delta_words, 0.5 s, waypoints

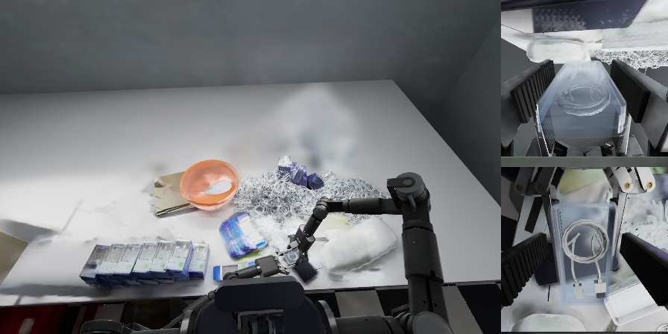R 194 1185 503, -22 97 -11, -38 2 93, 73. L 201 1214 507, 89 24 38, -39 0 92, 58. Camera 1280, -1 74 67, 100 1 0

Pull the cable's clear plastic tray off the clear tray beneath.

R left 5 up 2 near 2 tipaway 0 open 2 L left 3 down 5 near 2 tipaway 0 close 5
